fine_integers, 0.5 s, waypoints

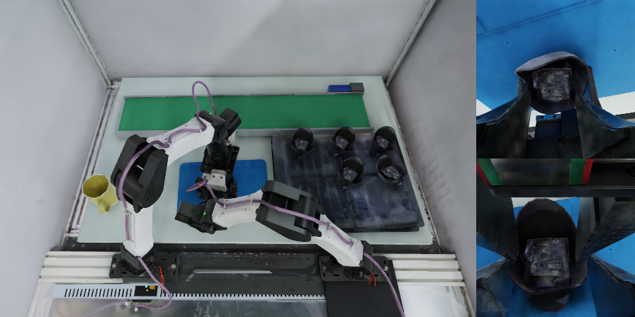R 266 87 27, 96 -17 -23, -17 -99 2, 76. L 273 91 61, 1 -7 -100, -21 -97 7, 50. Camera -173 9 950, 50 2 -86, 1 -100 -2
26643,8724,2666,23638,-1800,18659,7572,27291,9144,6059,30528,-3290,317,5042

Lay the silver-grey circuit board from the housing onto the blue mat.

26638,8731,2683,23648,-1807,18658,6180,27107,8896,4217,30625,-3081,-178,5084
